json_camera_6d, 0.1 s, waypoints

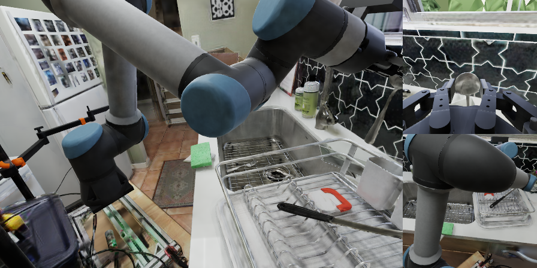R 369 -117 372, 92 20 33, 21 45 -86, 37. Camera 435, -14 -89 -44
{"arm": {"position": [0.369, -0.117, 0.372], "rotation": [0.322, -0.868, -0.377, 0.213, 0.455, -0.865], "gripper": 0.037}}

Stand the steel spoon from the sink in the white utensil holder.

{"arm": {"position": [0.379, -0.089, 0.341], "rotation": [0.259, -0.901, -0.348, 0.211, 0.405, -0.890], "gripper": 0.000}}
